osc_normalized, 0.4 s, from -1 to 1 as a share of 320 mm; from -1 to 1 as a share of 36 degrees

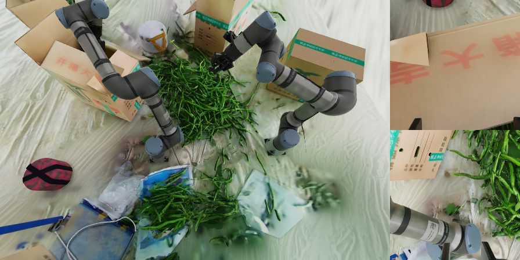R 293 83 557, -6 61 -79, 8 -78 -62, 33. L 529 775 470, -43 37 -82, 64 77 1, 88. Camera -295 231 1208, 37 -5 -93, -6 -100 3

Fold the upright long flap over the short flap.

[0.000, 0.000, 0.000, 0.000, 0.000, 0.000, 0.24, 0.032, -0.003, 0.007, 0.066, 0.038, -0.044, -0.99]
